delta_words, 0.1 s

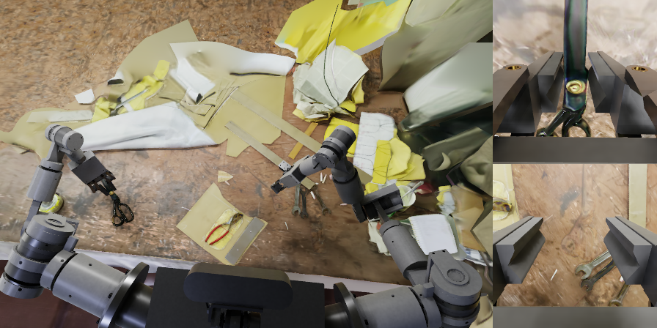R 142 1052 429, -22 95 21, 68 0 73, 51. L -525 1211 450, 16 97 -18, 77 -1 64, 20. Camera 1257, 2 91 42, 100 -2 0

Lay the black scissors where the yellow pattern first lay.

R left 3 down 1 near 1 tipaway 0 open 1 L down 10 tipaway 0 close 12
